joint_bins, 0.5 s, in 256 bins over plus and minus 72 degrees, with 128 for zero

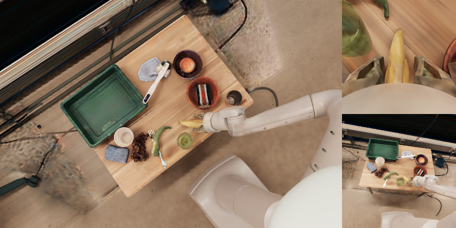R joints -46 53 77 117 -75 31 25, 407 -55 39, 40 41 -82, 72 -69 1, 73. Camera 398 120 1348, 9 -8 -99, -63 -78 1

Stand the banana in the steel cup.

129 134 128 127 120 131 131 50
